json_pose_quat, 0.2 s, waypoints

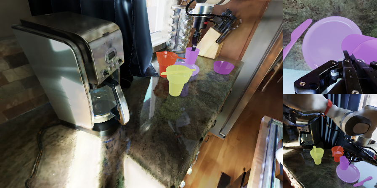R 566 -280 145, -5 15 -99, -20 97 15, 3. Camera 270 537 428, 52 -60 -61, -75 -66 1
{"arm": {"position": [0.566, -0.280, 0.145], "rotation": [0.019, 0.104, -0.992, -0.075], "gripper": 0.003}}

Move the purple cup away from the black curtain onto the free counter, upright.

{"arm": {"position": [0.516, -0.262, 0.141], "rotation": [0.015, 0.141, -0.988, -0.063], "gripper": 0.000}}
